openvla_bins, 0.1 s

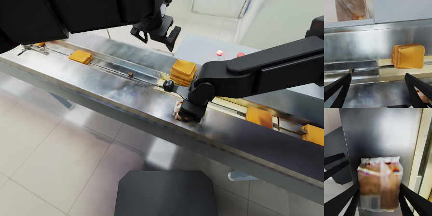R 91 14 454, -12 48 87, 40 -78 48, 65. L -12 -222 455, 16 22 96, 88 41 -24, 99. Base. Camera 458, 0 -51 -86

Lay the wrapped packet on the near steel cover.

128 129 128 128 128 128 161 128 128 128 128 128 128 255 128 128 128
